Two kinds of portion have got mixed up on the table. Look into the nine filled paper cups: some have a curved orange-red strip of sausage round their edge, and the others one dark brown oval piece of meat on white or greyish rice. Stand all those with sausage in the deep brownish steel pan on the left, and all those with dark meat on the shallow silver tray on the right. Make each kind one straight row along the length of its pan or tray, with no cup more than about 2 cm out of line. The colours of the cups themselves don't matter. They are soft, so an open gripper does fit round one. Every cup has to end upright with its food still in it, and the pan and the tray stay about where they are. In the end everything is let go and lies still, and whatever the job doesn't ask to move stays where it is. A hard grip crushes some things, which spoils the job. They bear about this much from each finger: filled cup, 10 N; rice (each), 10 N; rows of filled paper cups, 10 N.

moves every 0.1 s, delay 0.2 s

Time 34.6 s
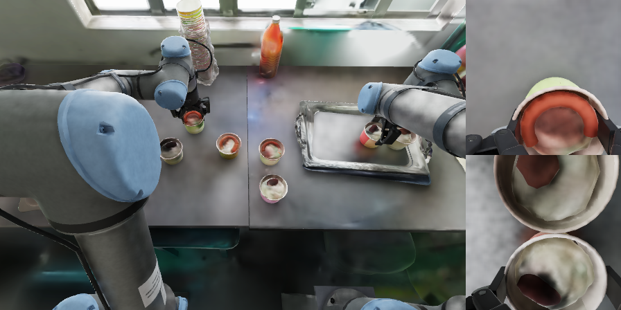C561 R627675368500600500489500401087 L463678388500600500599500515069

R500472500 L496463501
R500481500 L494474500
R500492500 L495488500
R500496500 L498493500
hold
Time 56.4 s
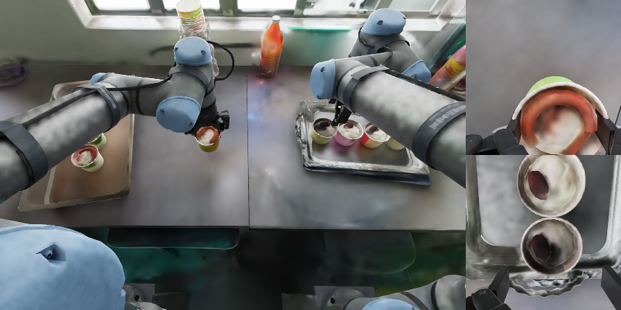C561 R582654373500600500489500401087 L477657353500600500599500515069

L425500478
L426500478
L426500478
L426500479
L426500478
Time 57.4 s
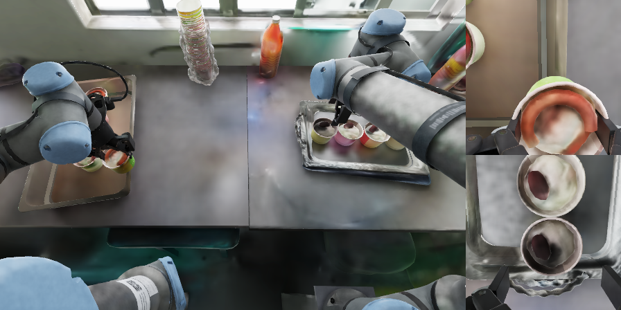C561 R582654373500600500489500401087 L410656334500600500599500515069

L436522480
L444528483
L465526490
L479519494
L495509498
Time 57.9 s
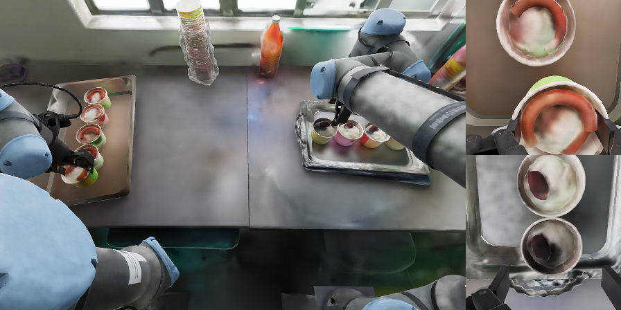C561 R582654373500600500489500401087 L381664326500600500599500515069

L498504499
L501501500
hold
L501507499
L501513499
L500523499
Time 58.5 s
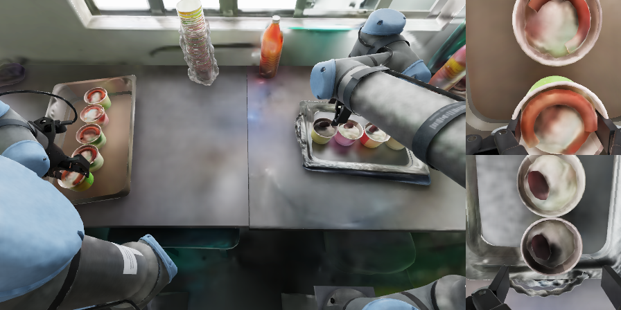C561 R582654373500600500489500401087 L378667325500600500599500515069

L500528500
L500526500
L500520500
L500510500500500500519
L500506500500500500519
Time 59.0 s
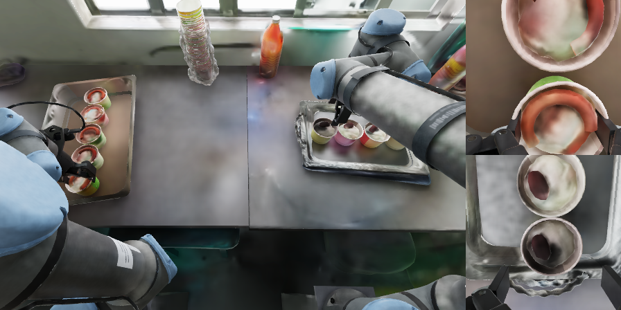C561 R582654373500600500489500401087 L378677325500600500599500515069

L501500500500500500518
L500498500500500500505
L500483500
L500470500
L499451500
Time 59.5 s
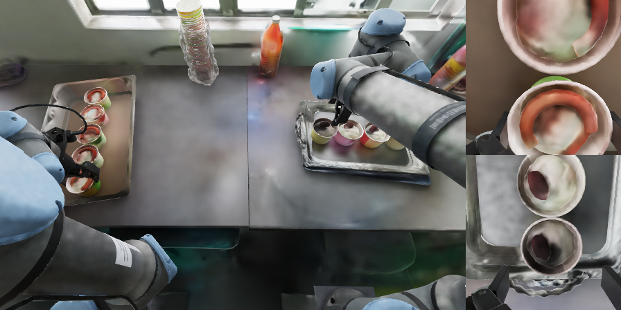C561 R582654373500600500489500401087 L378678325500600500599500515088

L500444500
L499452501
L500467501
L500486500
L500493500
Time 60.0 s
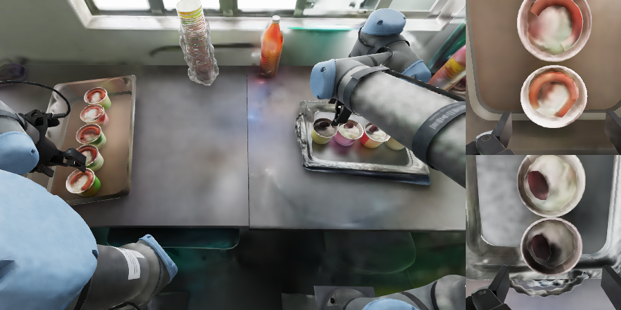C561 R582654373500600500489500401087 L378659325500600500599500515088

hold
hold
hold
hold
hold
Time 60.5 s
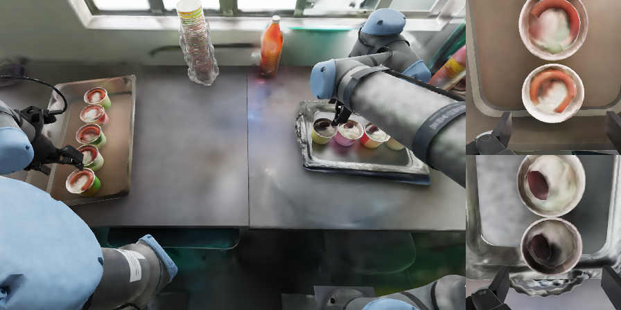C561 R582654373500600500489500401087 L378656325500600500599500515088

hold
hold
hold
hold
hold
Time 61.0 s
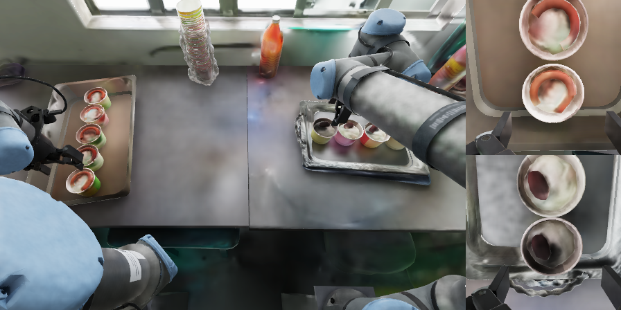C561 R582654373500600500489500401087 L378656325500600500599500515088

hold
hold
hold
hold
hold
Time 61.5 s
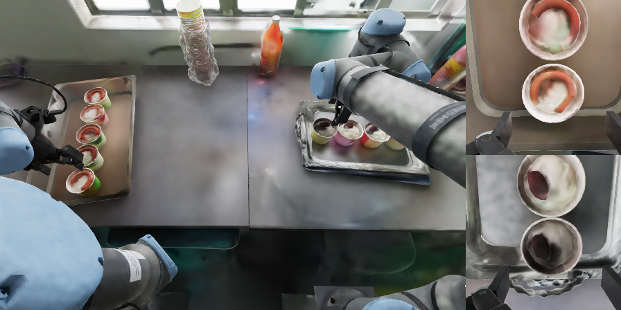C561 R582654373500600500489500401087 L378656325500600500599500515088

done
